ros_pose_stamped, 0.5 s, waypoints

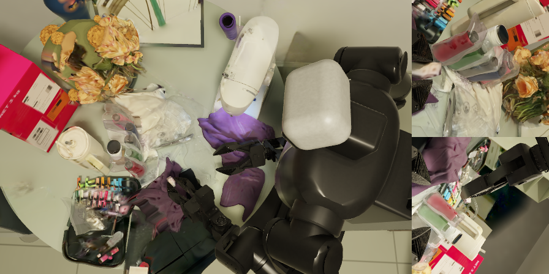R 260 57 156, 79 61 -2, 49 -62 61, 54. L 364 184 157, 84 -30 -45, -44 -86 -25, 21. Camera 192 287 1258, 12 -26 -96, -90 -43 0
right_pose: {position: {x: 0.2601, y: 0.0566, z: 0.1564}, orientation: {x: 0.563, y: 0.439, z: 0.701, w: 0.000}}
right_gripper: {position: 0.0539}
left_pose: {position: {x: 0.3638, y: 0.1841, z: 0.1574}, orientation: {x: 0.811, y: -0.261, z: 0.524, w: 0.015}}
left_gripper: {position: 0.0213}

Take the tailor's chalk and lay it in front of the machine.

right_pose: {position: {x: 0.2820, y: 0.0777, z: 0.1568}, orientation: {x: 0.551, y: 0.449, z: 0.703, w: 0.020}}
right_gripper: {position: 0.0573}
left_pose: {position: {x: 0.3494, y: 0.1598, z: 0.1568}, orientation: {x: 0.793, y: -0.284, z: 0.539, w: 0.017}}
left_gripper: {position: 0.0081}
